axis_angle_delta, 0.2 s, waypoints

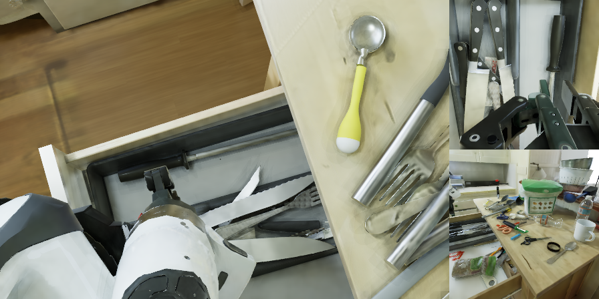R 400 263 -23, 10 28 -95, 29 91 30, 22. Camera 434 189 766, 8 12 -99, 84 -55 0

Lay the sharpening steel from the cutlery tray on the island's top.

position: 1.4 1.6 -1.4; rotation: 0.52 -0.03 -0.85 1.3; gripper: 2.2
